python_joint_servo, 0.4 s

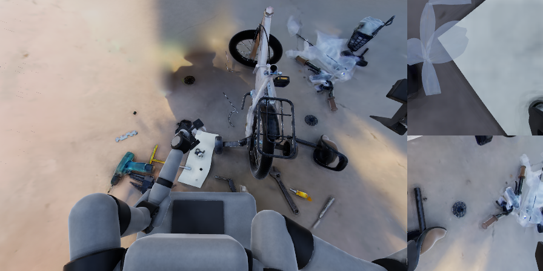R joints 41 79 92 -105 22 12 -83, 380 -531 532, 69 11 -71, 67 -44 59, 89. L joints 8 1 -21 -100 -60 51 -57, 491 48 72, 34 -25 -91, -77 -62 -12, 88. Camera 89 -34 933, 43 1 -90, 0 -100 -1
right.servo_j([0.715, 1.379, 1.605, -1.825, 0.377, 0.203, -1.449])
right.gripper.move(0.089)
left.servo_j([0.134, 0.014, -0.361, -1.753, -1.039, 0.893, -0.991])
left.gripper.move(0.088)

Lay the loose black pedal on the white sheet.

left.servo_j([0.050, -0.068, -0.189, -1.585, -0.900, 0.744, -0.869])
left.gripper.move(0.090)
